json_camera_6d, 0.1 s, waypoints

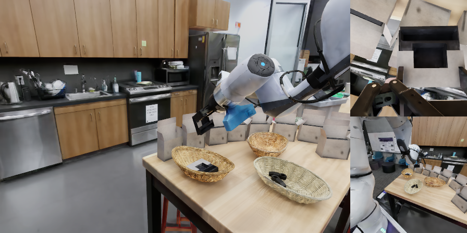R 114 -1 777, -30 38 87, -78 43 -46, 73. Camera 423, 1 -95 -31
{"arm": {"position": [0.114, -0.001, 0.777], "rotation": [0.545, 0.821, -0.168, -0.782, 0.426, -0.455], "gripper": 0.073}}

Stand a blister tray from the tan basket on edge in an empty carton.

{"arm": {"position": [0.111, -0.020, 0.794], "rotation": [0.417, 0.893, -0.168, -0.842, 0.310, -0.442], "gripper": 0.062}}
